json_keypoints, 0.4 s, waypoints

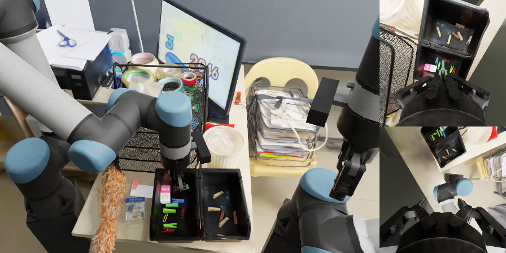R -128 -327 409, 0 -8 -100, 91 -41 3, 85. L 2 -12 145, 0 0 -100, -93 -37 0, 7. Camera -448 -87 794, 73 6 -68, 10 -99 2
{"right": {"points": [-128.1, -317.0, 529.0, -176.1, -305.3, 407.7, -80.3, -348.0, 411.1]}, "left": {"points": [2.4, -12.8, 264.8, -10.5, -17.5, 144.8, 14.9, -7.4, 144.8]}}

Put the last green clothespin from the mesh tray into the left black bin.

{"right": {"points": [-128.1, -317.0, 529.0, -176.0, -305.4, 407.7, -80.3, -348.0, 411.1]}, "left": {"points": [-37.0, 5.2, 162.9, -47.0, 3.8, 42.9, -26.8, 6.0, 42.9]}}
